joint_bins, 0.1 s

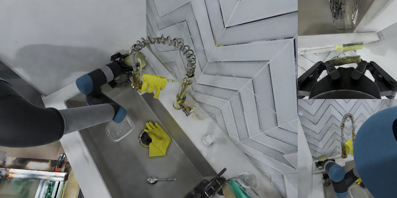R joints -176 -27 82 -218 -97 -168, 860 158 69, 96 -6 -28, 11 98 16, 61. Camera 487 -257 727, 35 28 -89, 64 -77 0

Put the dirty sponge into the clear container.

122 120 145 121 147 126 62
